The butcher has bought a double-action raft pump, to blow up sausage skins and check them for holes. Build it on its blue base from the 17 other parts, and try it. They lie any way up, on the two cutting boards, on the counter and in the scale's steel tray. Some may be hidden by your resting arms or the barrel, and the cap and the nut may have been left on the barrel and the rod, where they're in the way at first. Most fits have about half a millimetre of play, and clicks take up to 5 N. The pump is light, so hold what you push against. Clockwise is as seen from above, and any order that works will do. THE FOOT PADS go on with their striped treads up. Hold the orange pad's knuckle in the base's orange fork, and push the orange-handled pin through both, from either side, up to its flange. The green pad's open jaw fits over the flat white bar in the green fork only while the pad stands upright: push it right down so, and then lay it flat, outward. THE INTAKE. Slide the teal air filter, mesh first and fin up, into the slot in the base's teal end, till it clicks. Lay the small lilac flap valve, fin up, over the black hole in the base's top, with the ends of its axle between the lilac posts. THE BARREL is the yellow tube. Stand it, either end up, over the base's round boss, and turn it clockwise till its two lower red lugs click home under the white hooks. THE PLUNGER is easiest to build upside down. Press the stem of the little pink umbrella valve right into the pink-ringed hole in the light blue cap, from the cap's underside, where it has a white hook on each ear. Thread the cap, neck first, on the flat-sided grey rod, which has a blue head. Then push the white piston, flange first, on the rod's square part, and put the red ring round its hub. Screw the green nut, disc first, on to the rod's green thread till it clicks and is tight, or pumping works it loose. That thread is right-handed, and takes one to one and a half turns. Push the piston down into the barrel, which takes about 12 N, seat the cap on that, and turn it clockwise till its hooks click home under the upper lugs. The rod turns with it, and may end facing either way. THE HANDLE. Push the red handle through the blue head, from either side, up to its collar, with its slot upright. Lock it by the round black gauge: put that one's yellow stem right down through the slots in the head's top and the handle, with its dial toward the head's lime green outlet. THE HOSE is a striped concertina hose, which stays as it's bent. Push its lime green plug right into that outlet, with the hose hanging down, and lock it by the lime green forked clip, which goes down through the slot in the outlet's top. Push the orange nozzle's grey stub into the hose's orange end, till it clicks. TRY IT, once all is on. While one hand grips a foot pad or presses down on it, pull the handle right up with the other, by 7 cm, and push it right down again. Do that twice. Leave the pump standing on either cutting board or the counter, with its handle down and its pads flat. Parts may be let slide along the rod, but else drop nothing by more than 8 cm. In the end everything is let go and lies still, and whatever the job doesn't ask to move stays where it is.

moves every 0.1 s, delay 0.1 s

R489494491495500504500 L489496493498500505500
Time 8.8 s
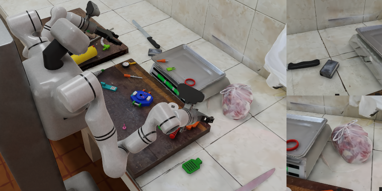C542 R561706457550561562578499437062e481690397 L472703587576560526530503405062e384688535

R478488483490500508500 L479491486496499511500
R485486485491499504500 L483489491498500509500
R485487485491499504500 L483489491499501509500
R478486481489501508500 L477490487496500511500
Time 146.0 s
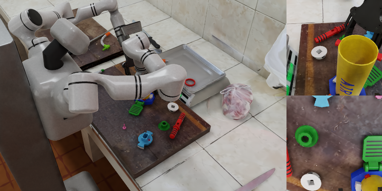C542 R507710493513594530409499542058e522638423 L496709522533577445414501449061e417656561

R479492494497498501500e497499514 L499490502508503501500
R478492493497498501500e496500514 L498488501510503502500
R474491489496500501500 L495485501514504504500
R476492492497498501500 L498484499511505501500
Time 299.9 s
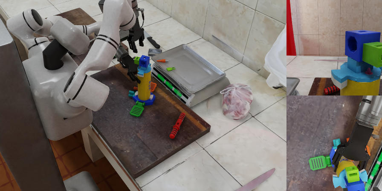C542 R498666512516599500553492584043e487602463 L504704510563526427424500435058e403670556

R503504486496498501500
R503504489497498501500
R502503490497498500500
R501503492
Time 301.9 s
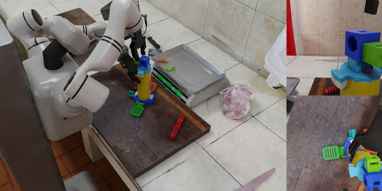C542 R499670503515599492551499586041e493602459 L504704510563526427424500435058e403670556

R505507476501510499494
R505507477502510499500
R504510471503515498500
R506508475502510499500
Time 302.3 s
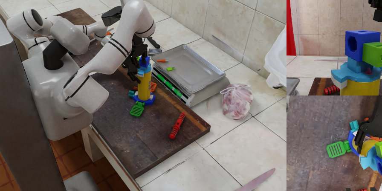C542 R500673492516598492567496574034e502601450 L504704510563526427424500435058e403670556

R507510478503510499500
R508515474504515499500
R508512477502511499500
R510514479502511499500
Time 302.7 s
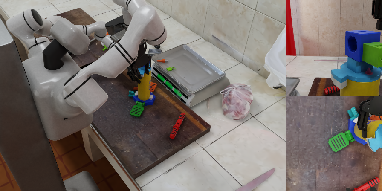C542 R502678484516598493578492563034e508600440 L504704510563526427424500435058e403670556

R511519477503515499500
R510516479502512499500
R511517481503511499500
R513522479504514499500
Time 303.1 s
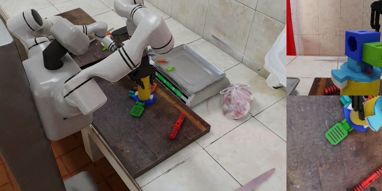C542 R506685475516598494588488546034e513602431 L504704510563526427424500435058e403670556

R512519479502512499500
R511519481503511500500
R513523480504514500500
R513520479502513500500
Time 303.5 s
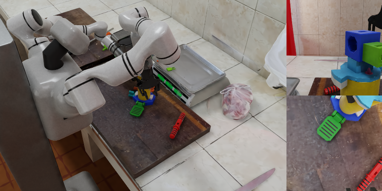C542 R511693467516599496595485528034e516604421 L504704510563526427424500435058e403670556

R512520481503512500500e507512478
R513523479504514499500e507514474
R511521479502512500500
R511521481503512500500
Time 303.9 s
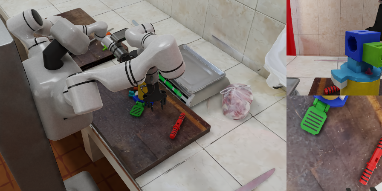C542 R515700460517599497598484511034e519608413 L504704510563526427424500435058e403670556

R514524480504515500500
R511521480503512501500
R511522484504512501500
R513526484506515501500
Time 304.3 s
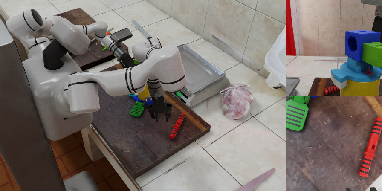C542 R521710453516599500598484490034e519612403 L504704510563526427424500435058e403670556

R510521484504511501500
R509521490505510502500
R509522496507510503500
R509522494506510503500
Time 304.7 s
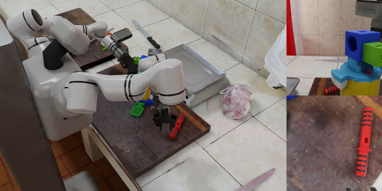C542 R525719449514599506596488473034e518616395 L504704510563526427424500435058e403670556

R506513496504506502500e498513486
R504511499504505502500e498512489
R503512501504505502500
R503512501504504502500
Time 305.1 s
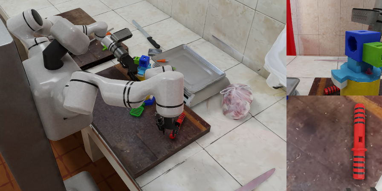C542 R528724448512599511593492464034e517620390 L504704510563526427424500435058e403670556

R503509501504503502500
R502508500503503502500
R502507501502503502500
R502507502502502502500
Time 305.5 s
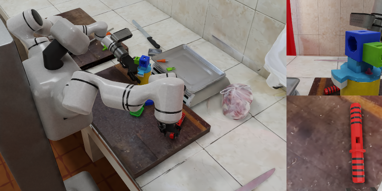C542 R529728448511598516592496460034e517622387 L504704510563526427424500435058e403670556

R502508502503503502500
R501506500502502501500
R500503500
hold
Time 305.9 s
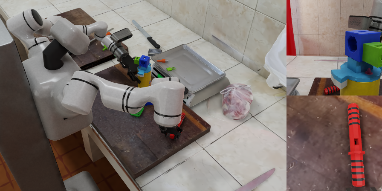C542 R530730449509598518591499458034e517624386 L504704510563526427424500435058e403670556

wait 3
R505498511
R510496521
R507496519
R505499516
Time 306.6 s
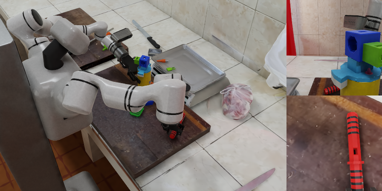C542 R532729452510598518590499457034e518625389 L504704510563526427424500435058e403670556

R505502514
R505502515
R502506509
R501508504
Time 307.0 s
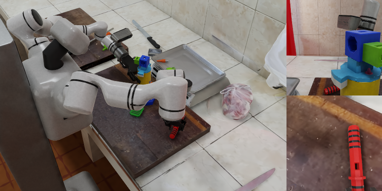C542 R535730459510598518591499457034e520628394 L504704510563526427424500435058e403670556

R500508502
R500507503
R500507502
R500508501
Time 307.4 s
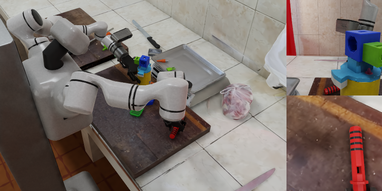C542 R535733460510598518591499458034e521630396 L504704510563526427424500435058e403670556

R500508501
R500505501
R500501501500500500474
R500500500500500500474
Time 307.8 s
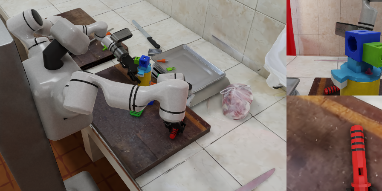C542 R535735460509598518591499458034e521632396 L504704510563526427424500435058e403670556

R499500500500500500484
R499500500500500500489
R499500500500500500489
R499500500500500500489
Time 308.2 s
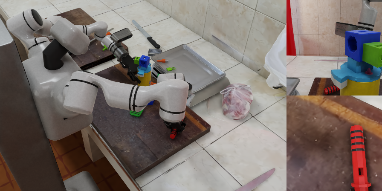C542 R535735460510598518591499458020e521631396 L504704510563526427424500435058e403670556

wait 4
R498483499500501501490
R496467498
R487458496501506502490
R474459490501511504490
R469458494500505502490
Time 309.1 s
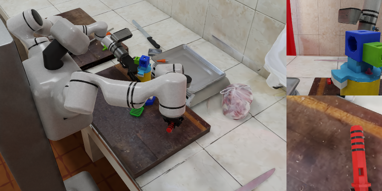C542 R530723459507598519587503451020e520623394 L504704510563526427424500435058e403670556

R471456501499499498490
R472454510500494496490e496478506
R474454513500490495490e497481511
R473457515499490495490
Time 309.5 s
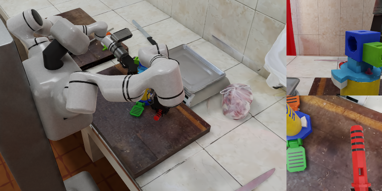C542 R517705461508598518588501453020e517612394 L504704510563526427424500435058e403670556

R471458517499491495490
R468461522501493496490
R465464524502496498490
R468474522503498500490
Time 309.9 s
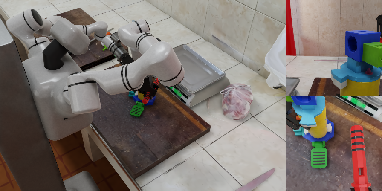C542 R505689468512598519592497461020e516605403 L504704510563526427424500435058e403670556

R475483519
R482489514502501501490e500498520
R484491512
R490495507
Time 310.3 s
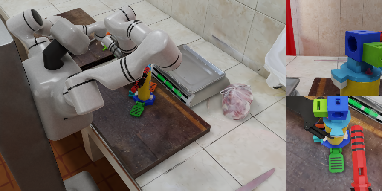C542 R496682475511597522592499460020e515601412 L504704510563526427424500435058e403670556

R491496506
R492496506501501501490
R492496506
R493496505
